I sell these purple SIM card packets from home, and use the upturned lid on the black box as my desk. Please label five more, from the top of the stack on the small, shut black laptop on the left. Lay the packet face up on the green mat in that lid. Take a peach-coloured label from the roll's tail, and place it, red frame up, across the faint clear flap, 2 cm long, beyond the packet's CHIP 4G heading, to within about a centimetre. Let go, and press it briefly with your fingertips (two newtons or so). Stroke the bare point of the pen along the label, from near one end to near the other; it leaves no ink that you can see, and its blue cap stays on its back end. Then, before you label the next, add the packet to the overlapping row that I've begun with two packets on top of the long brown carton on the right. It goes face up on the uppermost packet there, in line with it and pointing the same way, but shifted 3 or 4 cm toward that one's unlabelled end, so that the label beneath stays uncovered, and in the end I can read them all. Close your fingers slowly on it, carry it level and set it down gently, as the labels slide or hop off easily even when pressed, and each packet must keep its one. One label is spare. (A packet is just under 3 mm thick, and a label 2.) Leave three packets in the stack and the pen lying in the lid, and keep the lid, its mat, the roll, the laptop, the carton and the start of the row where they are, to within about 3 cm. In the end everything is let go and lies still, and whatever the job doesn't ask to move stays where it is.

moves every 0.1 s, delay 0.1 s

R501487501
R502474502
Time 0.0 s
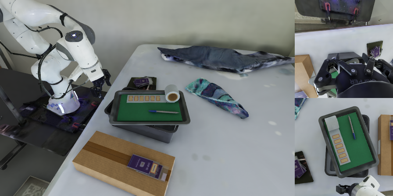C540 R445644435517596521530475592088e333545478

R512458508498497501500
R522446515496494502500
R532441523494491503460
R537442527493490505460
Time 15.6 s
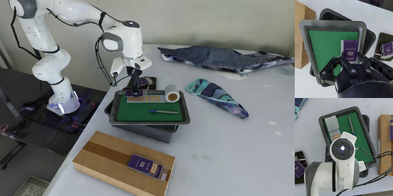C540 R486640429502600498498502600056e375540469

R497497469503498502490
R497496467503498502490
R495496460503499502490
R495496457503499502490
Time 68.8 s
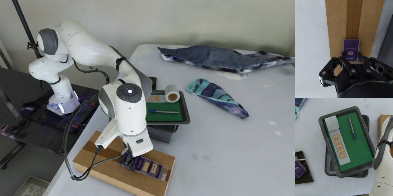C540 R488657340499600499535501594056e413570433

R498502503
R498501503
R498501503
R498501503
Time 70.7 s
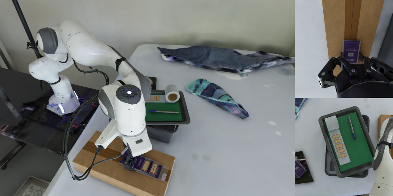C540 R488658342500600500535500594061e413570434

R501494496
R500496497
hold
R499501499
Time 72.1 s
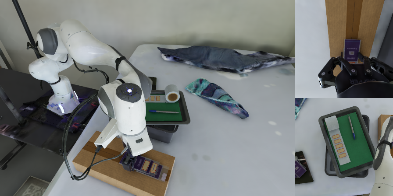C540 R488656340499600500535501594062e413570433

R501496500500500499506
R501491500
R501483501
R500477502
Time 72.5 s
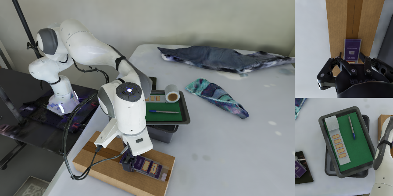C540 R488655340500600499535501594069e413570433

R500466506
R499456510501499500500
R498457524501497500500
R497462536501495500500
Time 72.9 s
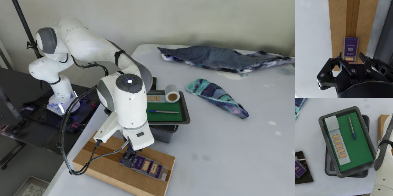C540 R489649340500600499535501594069e412570433

R497468546501493500500
R494481539501495500500
R491490544502494500500
R489497548502493500500
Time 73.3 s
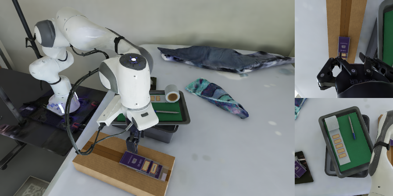C540 R491638349500600498529502596069e410563439

R490501554502492500500
R492501546501493499500
R493500548500492498500
R493500550500491497500
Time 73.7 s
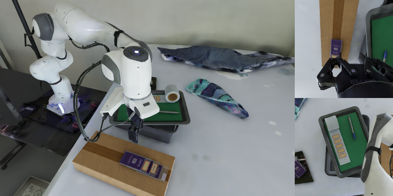C540 R491637361497600500524501597069e406558445

R493501555500490497500
R494500547500492497500
R493500549500491497500
R493500550500491497500
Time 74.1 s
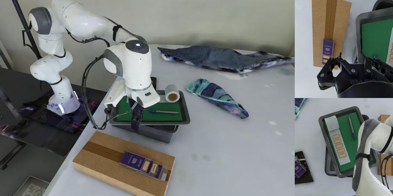C540 R491637372497600500517500599069e402553451

R494501555500490497500
R494501546499492497500
R494501548499492497500
R493501550499492497500
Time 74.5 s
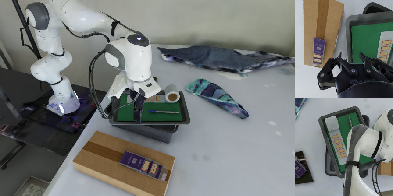C540 R491637384497600500509500600069e397549455

R493501555499491497500
R493501546499492497500
R493500547499492497500
R493501549499492497500
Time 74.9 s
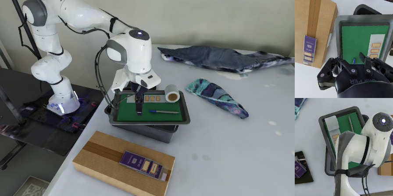C540 R492637395497600500503500600069e393546459

R493501553499491497500
R493501545499493497500
R493501546499492497500
R493501548499492497500
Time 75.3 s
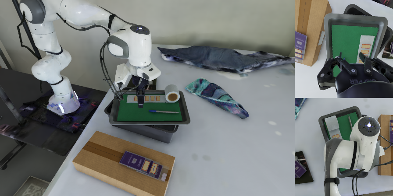C540 R492637409497600500495499600069e389544463

R493501553499491497500
R493501544499493497500
R493501545499492497500
R493502546499492497500
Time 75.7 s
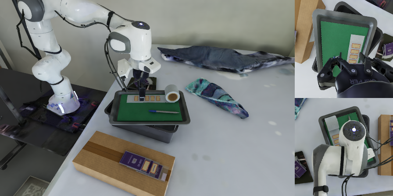C540 R492637421498600501488499599069e385542466

R493502551499491497500
R493502543499493497500
R493502544499492497500
R492502545499492497500
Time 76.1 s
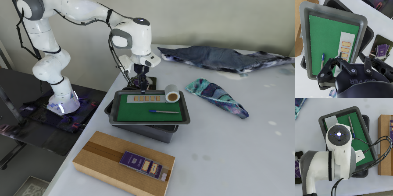C540 R493637433498600501481498598069e382542468

R493503550499491498500
R493503542498493497500
R493505543498493497500
R492507544499493497500
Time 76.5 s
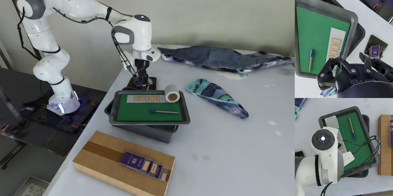C540 R493637446497600501474499597069e380541470

R492509548499492497500
R492508540499494497500
R492511541499494497500
R492513542499494497500
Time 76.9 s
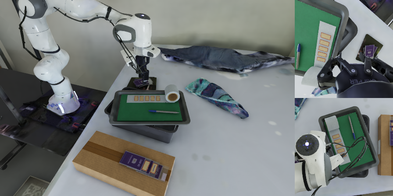C540 R493639457497600500468499595069e379541472

R493516546499493497500
R493514538499495497500
R493517539500495497500
R493520539500495498500
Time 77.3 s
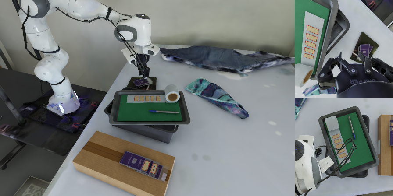C540 R493642469498600500463499593069e379541474

R494524543500495498500
R495521536500496498500
R496525537500496498500
R496527537500496498500
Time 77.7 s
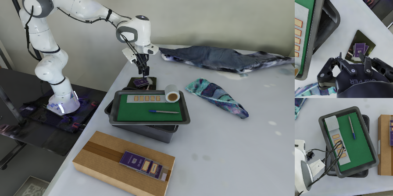C540 R493647479498600500459500591069e380541475

R496531540500496498500
R496527533500497498500
R496526532500497498500
R496524528500497498500
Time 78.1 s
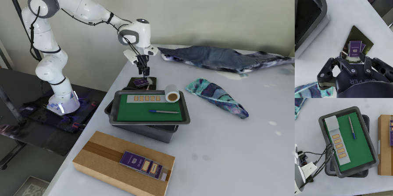C540 R493654490498600500457499590069e384542476

R496523527500497498500
R495518520500498498500
R495517513
R495517506
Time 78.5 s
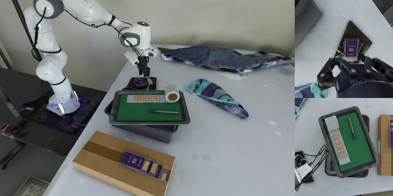C540 R493659496497600500455499589069e387543478

R495517503499499497500
R494516503499499497500
R494514503
R494511503
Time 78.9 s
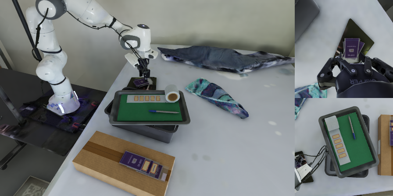C540 R493663497498600500455499589069e389543478

R494509503
R494508503
R494507503
R494506503
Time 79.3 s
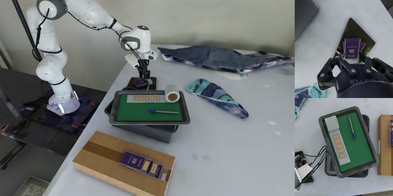C540 R493664497498600500455499589069e389543478

R494506503
R493506503
R493505503
R494503502
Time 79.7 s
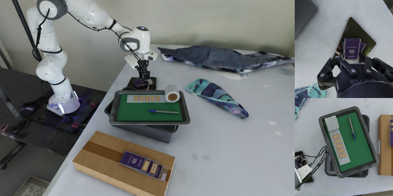C540 R493666497499600500455500589069e390544478

R496500500
R498498499
R499497498
R499498498
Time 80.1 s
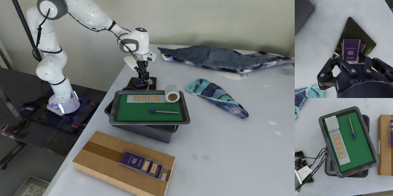C540 R492667498500600499454500589069e390544478

R499499498
R499500498
R499501498
R499501498
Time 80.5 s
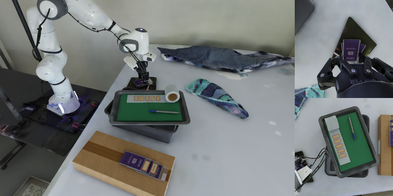C540 R492668498500600499454500589069e390544478

R500501498
hold
hold
hold
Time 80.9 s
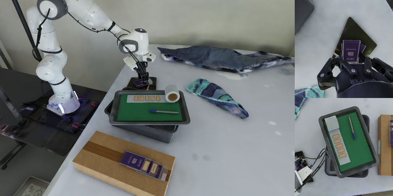C540 R492668498500600499454501589069e390544478

hold
hold
hold
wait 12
R500499500500500500471
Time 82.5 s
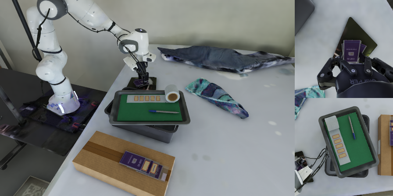C540 R492668497500600499455501589069e390543478

R500499500500500500471
R500500500500500500474
R499500500500500501484
R499500500500500501485
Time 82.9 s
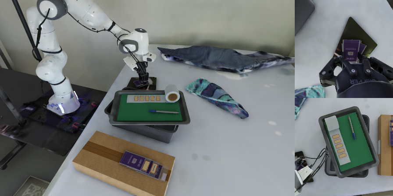C540 R492668497500600499455501589056e389543478

R499500500500500501485
R499500500500500501485
hold
hold
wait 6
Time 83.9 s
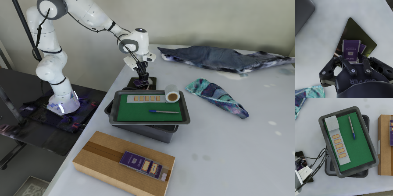C540 R492668497500600499455501589056e389543478

R500496500
R500491500
R500483500
R500477500
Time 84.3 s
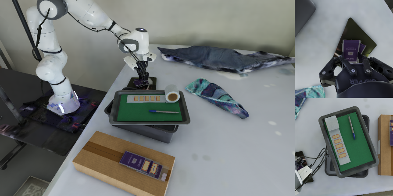C540 R492667497499600499455500589056e389543478

R498469492501501499490
R496464484501502499490
R494455471501504499490
R493449462501505499490
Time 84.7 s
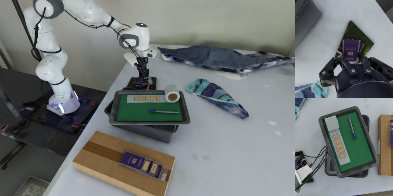C540 R492659494499600498456501590056e385542477

R492448452502506499490
R491450447502507499490
R491463448503506500490
R491476453503506500490
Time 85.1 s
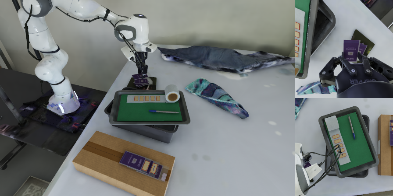C540 R491644479500600497463503593056e377540475

R493485457503505500490
R494493459503505500490
R495497458503506499490
R495499457503506499490
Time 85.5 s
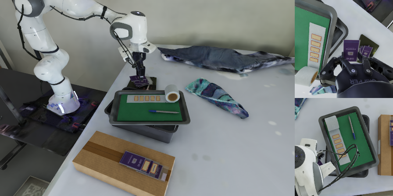C540 R489639466499600497469502595056e373540474

R494499456503506499490
R495499456502505499490
R495499456502505499490
R496499456502505499490
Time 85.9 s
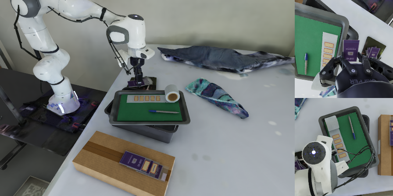C540 R487639451499600498477502597056e373540472

R497500455502505499490
R498501454502505499490
R499502453501505500490
R500503453501505500490
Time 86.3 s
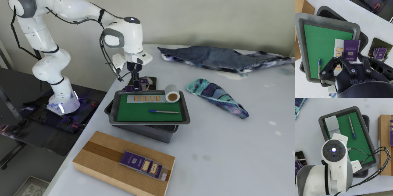C540 R484638435500600499485501599056e373540470

R500503453501505500490
R500503452501505500490
R500503451501505500490
R501503451501505500490
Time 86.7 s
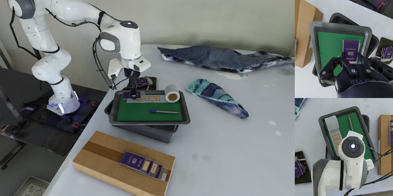C540 R483638421500600499492501600056e375540468

R501503454501505500490
R502503459501504500490
R504503468502503500490
R505508481
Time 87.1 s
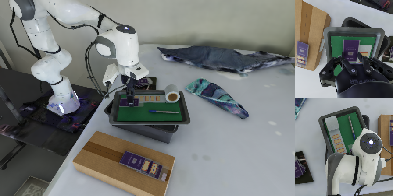C540 R481638407500600498499502600056e379541465

R506513491
R507515498
R507515500
R508512500
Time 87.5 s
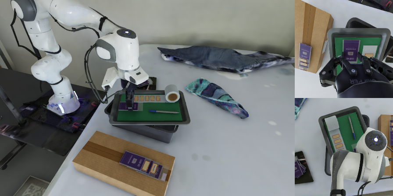C540 R480640404498600499500501600056e381542464

R508510500501499497490
R509509500501499496490
R509508499501499496490
R509508500501499496490
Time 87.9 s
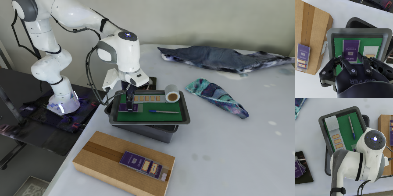C540 R480642404496600499500501600056e382542463

R508507500501499496490
R508507500501499496490
R508507500501499496490
R508507500501499496490
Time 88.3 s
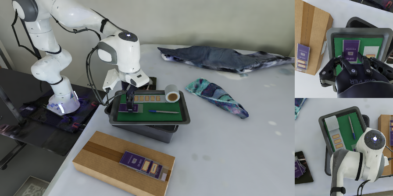C540 R481643404497600499500501600056e383542463

R506507500501499497490
R503506501
R501504501
R501504502
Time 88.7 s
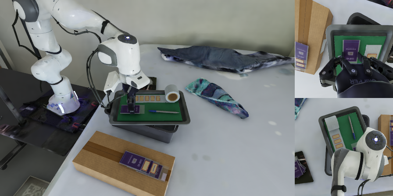C540 R482645403499600500499500600056e383542463

R500504502
R500505502
R500505501
R500505500
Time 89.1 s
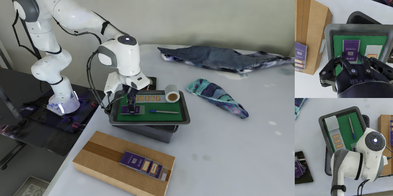C540 R482646404500600500499500600056e384543463

R500505500
R500504500
R500502500
hold
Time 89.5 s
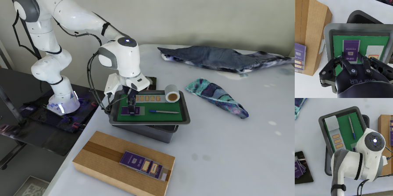C540 R482647404500600500499500600056e384543463

hold
R500500500500500500515
R500499500500500500515
R500495500500500500515
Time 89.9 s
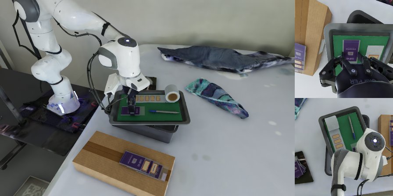C540 R482647404500600500499500600059e384543463

R500490500500500500507
R500482500
R500475500
R501472513
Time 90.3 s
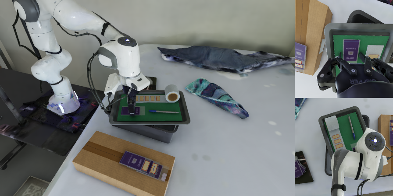C540 R483646403501600499499501600071e384543463

R500473527
R500478541
R499483549501502502500
R497488550501502503500
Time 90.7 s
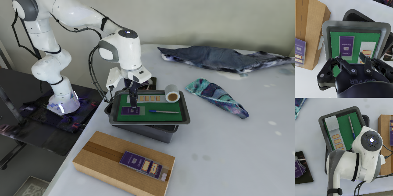C540 R485641408502600499497501600071e382542464

R494492548500503503482
R493494542500503503482
R491495533499503503485
R490500521499503503494
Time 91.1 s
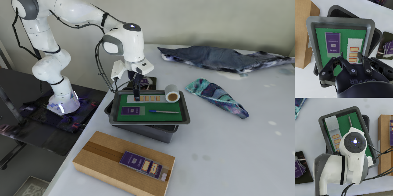C540 R488640423502600501497499600055e379541467

R489504511499503502500
R489506504499503502500
R491506501498502501500
R494505500498502501500
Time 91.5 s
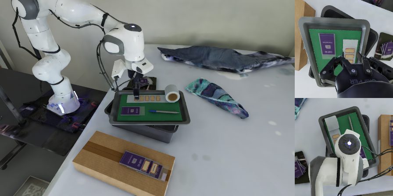C540 R487642427500600502497498600052e378541468

R495503500498502501500
R496502499498502501500
R497501499498502500500
R497500499498502500500
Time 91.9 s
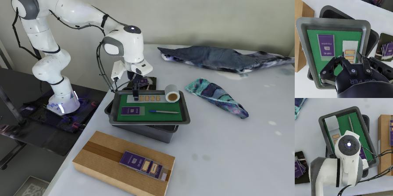C540 R486643427500600502497498600052e378541468

R497500499498502500500
R497500499498502501500
R497499499498502501500
R497499499498502501500
